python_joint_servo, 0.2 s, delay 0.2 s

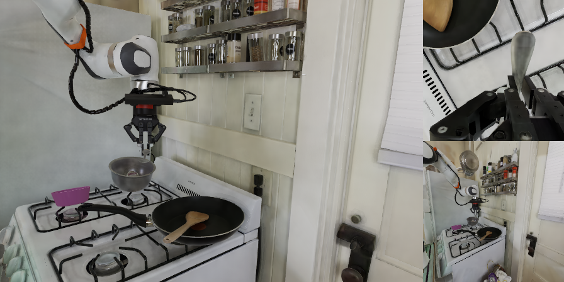R joints 28 1 -7 -123 -4 121 -42, 493 175 246, -4 -8 -100, -90 43 1, 13. Camera 77 -629 456, 64 75 -19, 76 -65 4
arm.servo_j([0.490, 0.024, -0.122, -2.154, -0.078, 2.106, -0.730])
arm.gripper.move(0.013)

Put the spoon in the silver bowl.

arm.servo_j([0.571, 0.132, -0.047, -1.986, -0.136, 1.921, -0.555])
arm.gripper.move(0.000)
